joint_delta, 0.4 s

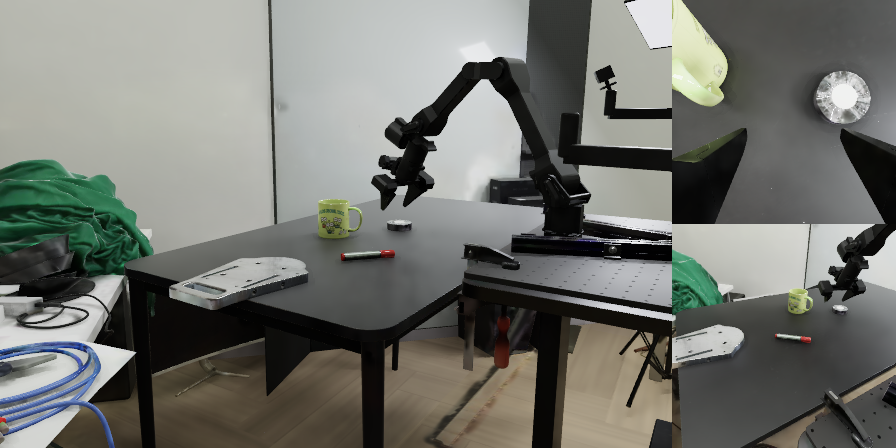R joints -16 122 80 -22 0 0, 469 -138 85, 43 -13 -89, -28 -96 0, 79. Camera -250 1165 335, 56 -80 -20, -82 -57 0

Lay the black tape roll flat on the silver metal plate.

R424526492587500499507
